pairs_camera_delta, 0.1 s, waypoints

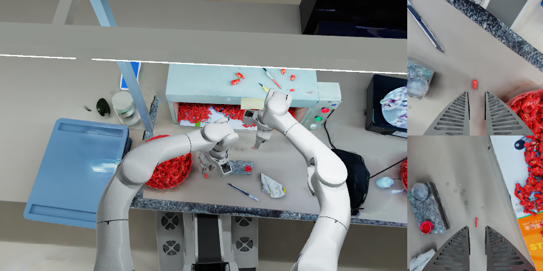R 237 37 1354, -5 48 88, 37 -81 46, 30. L 12 146 1304, -18 46 87, -88 33 -35, 30. Camera 1308, -1 -40 -92

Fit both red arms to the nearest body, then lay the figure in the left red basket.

R: position x=-2 y=+0 z=+0 rotation rx=-1.5 ry=+1.9 rz=+1.9 grip=-1 | L: position x=+2 y=+3 z=+3 rotation rx=-1.6 ry=+0.4 rz=+3.6 grip=-1
